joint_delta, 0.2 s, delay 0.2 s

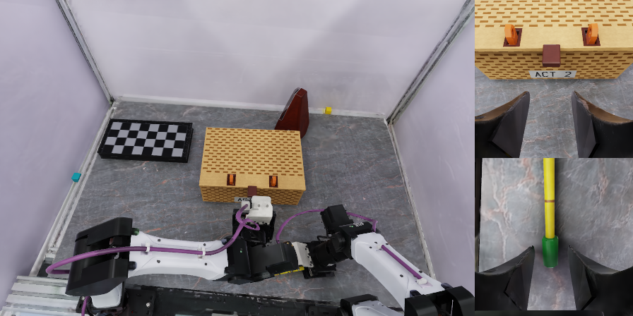R joints 15 71 29 -47 -28 -89, 139 -214 22, -11 46 -88, 97 25 1, 42. L joints -78 103 68 -22 -73 -56, 229 -36 159, 97 4 -25, 4 -100 0, 50. Camera -83 -12 884, 55 3 -83, 8 -100 2

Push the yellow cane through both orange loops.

R499503497504500501501 L500500500500500500499
